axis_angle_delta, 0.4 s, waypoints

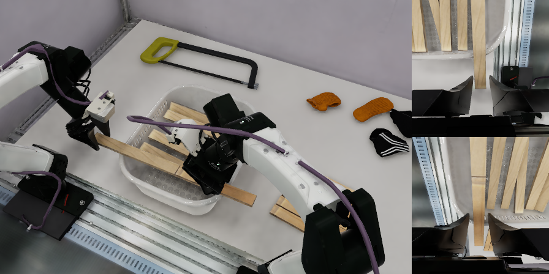R 137 -75 147, 1 50 -87, 100 2 2, 43. L 132 222 141, 2 -66 -75, -100 -1 -2, 41. Camera -300 -279 904, 56 28 -78, 44 -90 0

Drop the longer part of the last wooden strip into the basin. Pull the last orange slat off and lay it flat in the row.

right gripper: 4.4
left position: 0.0 0.0 0.0; gripper: 1.5
